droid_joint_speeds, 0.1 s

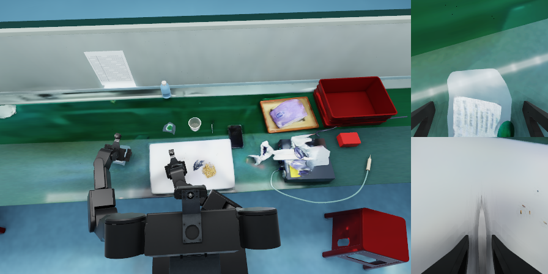R joints -16 -8 56 -84 -2 -43 68, 384 104 17, 54 15 -83, 25 -97 -2, 25. L joints 19 -30 1 67 27 -28 -58, 491 398 -2, 49 -14 -86, -28 -96 0, 96. Camera -90 -30 1234, 47 -3 -88, -5 -100 0

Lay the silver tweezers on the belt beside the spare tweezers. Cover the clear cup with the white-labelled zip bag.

[0.01, 0.00, 0.01, 0.03, -0.04, -0.04, -0.08, 0.73, -0.01, 0.00, -0.01, -0.04, -0.01, -0.01, 0.05, 0.03]
